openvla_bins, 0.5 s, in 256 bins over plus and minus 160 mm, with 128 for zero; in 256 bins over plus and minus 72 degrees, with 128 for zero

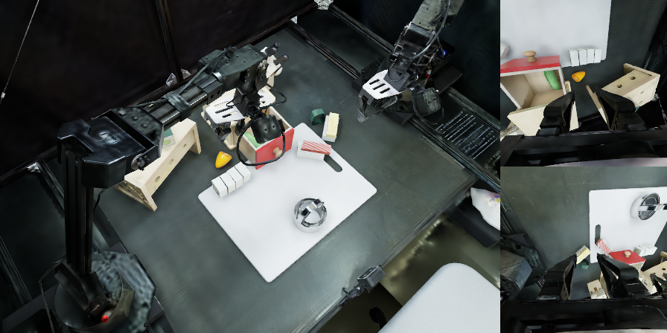R 280 -123 873, -17 61 77, -79 39 -48, 39. L -47 -73 851, -23 59 77, -78 36 -51, 39. Camera 833, 0 -51 -86

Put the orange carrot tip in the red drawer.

128 128 128 128 128 128 169 110 151 136 169 164 118 166
